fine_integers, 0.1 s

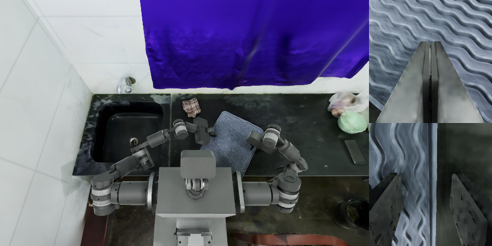R 303 -394 21, 1 1 -100, -51 -86 -1, 30. L 399 -148 21, 6 -75 -66, -100 -8 1, 0. Camera -122 36 1208, 46 1 -89, 0 -100 -1
30302,-39415,2059,-30218,8327,-76,3047,39877,-14833,2062,17945,-16472,8093,0

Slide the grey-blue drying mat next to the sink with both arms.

30280,-39406,1924,-30223,8306,-103,2289,39879,-14760,1765,18005,-16539,7986,0
